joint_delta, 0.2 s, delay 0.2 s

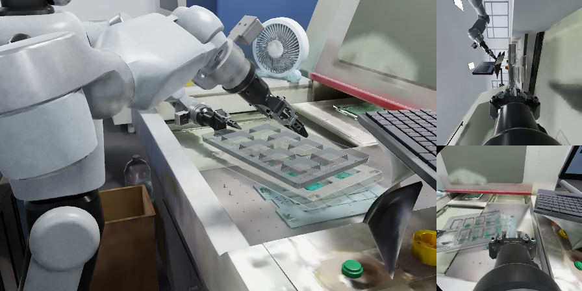R joints -99 -7 83 135 135 -32 55, 472 -252 270, 74 7 -67, 9 -100 0, 39. L joints 152 37 -69 -68 38 -37 -74, 522 191 110, 30 -95 0, 0 0 -100, 20. Camera 67 -944 555, 30 88 -37, 95 -33 -1

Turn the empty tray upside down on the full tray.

R500500500500500500500501 L517511498517501507488524
